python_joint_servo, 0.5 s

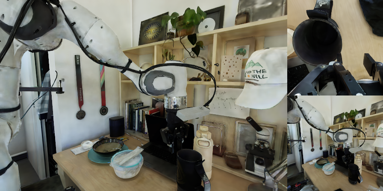R joints -14 9 -10 -117 1 128 -107, 537 -241 222, 3 -4 -100, -99 16 -3, 43. Camera 85 -560 504, 65 75 -12, 75 -66 0
arm.servo_j([-0.249, 0.162, -0.172, -2.034, 0.018, 2.235, -1.864])
arm.gripper.move(0.043)

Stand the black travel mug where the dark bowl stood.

arm.servo_j([-0.278, 0.235, -0.178, -1.927, 0.055, 2.160, -1.897])
arm.gripper.move(0.042)
